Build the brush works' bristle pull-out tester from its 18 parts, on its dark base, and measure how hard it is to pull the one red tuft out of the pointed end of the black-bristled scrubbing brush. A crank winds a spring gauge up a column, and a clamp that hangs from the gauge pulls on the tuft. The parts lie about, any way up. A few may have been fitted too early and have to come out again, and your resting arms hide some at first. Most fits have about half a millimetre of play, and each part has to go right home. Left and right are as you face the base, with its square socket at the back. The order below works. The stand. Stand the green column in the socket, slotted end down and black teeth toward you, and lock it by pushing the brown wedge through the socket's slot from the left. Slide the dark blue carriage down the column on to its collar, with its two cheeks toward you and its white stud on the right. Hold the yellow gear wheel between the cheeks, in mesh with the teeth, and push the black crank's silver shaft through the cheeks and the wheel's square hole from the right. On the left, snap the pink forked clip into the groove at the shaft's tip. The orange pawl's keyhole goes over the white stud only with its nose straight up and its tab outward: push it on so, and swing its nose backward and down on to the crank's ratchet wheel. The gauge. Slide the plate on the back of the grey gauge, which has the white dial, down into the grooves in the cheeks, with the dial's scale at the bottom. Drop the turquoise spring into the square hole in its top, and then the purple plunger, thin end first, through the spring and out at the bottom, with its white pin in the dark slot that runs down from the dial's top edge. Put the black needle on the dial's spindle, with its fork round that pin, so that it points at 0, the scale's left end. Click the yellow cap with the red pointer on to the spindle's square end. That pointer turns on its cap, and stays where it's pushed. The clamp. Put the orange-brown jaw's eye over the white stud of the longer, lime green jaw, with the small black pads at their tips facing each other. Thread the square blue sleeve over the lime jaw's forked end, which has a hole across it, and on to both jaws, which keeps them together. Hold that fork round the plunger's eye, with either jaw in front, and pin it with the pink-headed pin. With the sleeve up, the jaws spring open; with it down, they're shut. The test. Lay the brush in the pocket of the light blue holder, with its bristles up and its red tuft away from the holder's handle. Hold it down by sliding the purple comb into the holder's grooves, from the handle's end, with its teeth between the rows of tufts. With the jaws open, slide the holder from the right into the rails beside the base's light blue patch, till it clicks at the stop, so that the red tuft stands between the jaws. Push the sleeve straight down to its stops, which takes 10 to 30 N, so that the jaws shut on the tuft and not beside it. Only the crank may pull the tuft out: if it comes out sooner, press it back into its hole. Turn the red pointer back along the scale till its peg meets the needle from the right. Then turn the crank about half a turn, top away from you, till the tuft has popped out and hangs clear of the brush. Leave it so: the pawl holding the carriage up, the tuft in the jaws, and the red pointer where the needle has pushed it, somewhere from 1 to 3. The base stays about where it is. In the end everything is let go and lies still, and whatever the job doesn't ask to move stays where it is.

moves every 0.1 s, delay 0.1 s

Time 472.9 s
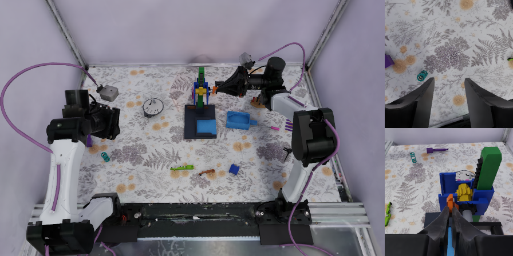C559 R522677401400499501501499600006 L432682364521575563595501467040

R498500500
R498500500
R498500500
R498500500
R497500501
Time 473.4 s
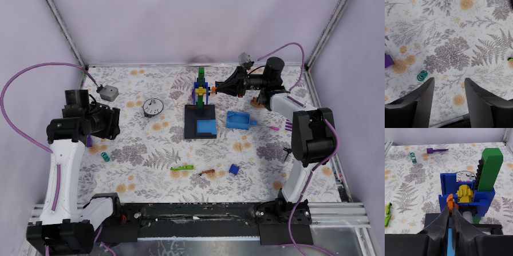C559 R521677401400499501501499600006 L432682364521575563595501467040

R495500501
R494500500499499500495
R494499500
R495500500500499500495
R496500500
R497500500
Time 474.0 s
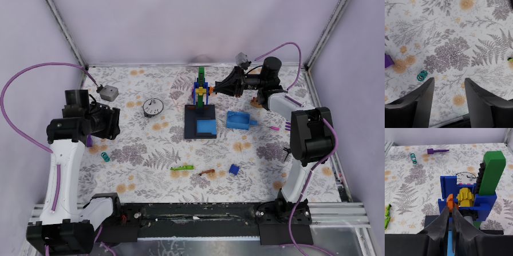C559 R519677401400499500500499600006 L432682364521575563595501467040

hold
hold
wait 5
R500499502493499501495
R501499505487499502495
R501499507481499502495
